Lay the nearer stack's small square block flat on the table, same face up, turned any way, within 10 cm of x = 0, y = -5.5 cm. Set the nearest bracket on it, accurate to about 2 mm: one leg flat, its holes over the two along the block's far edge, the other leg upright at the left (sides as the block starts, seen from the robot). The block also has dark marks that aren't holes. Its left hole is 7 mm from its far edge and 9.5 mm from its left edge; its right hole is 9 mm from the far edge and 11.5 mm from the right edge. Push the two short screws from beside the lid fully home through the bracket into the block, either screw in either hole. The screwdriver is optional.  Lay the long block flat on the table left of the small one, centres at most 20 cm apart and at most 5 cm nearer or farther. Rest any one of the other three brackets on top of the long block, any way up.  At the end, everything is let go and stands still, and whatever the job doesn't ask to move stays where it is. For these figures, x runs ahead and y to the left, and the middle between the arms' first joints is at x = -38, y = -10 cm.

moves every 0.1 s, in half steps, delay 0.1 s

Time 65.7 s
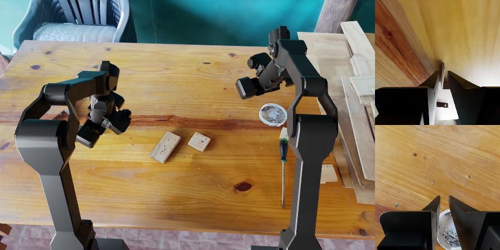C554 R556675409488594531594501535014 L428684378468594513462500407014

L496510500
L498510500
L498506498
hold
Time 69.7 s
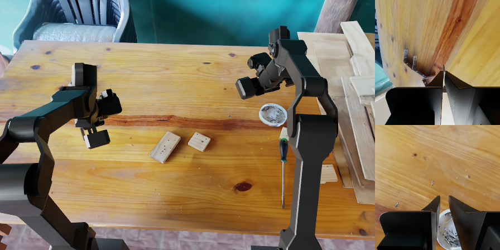C554 R556675409488594531594501535014 L427669380479583552530556423001

L500488500517492489499
L500488500515492489499
L500488500515492489499
L500490500517492489499
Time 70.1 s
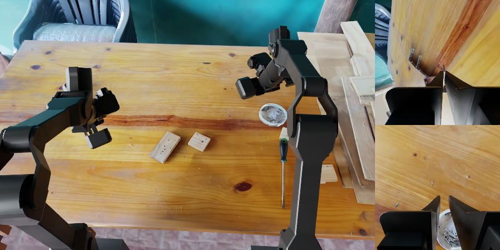C554 R556675409488594531594501535014 L427666380482578560539562432001

L500484500523490484499
L500476502528486478499
L500474502532486474499
L500474502532488474499
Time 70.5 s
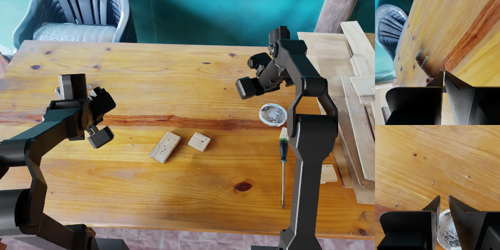C554 R556675409488594531594501535014 L427663380486568571552566447001

L502474502530490474499
L502474500530490474499
L500486500519494485499
L500496500506498496499
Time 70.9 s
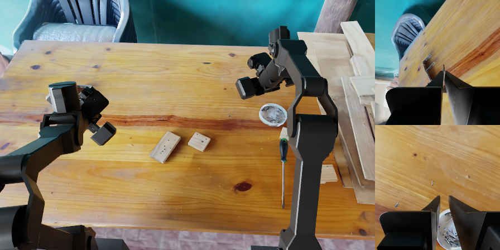C554 R556675409488594531594501535014 L427658381491555583568565465001

hold
hold
hold
hold
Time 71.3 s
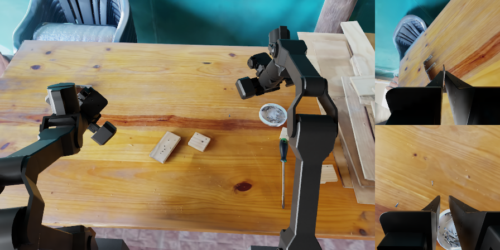C554 R556675409488594531594501535014 L427658381491554584568564466001

L506500504502500498499
L525502512503502492499
L554510520507504483499
L582514528508508475500
L606518528510510469499
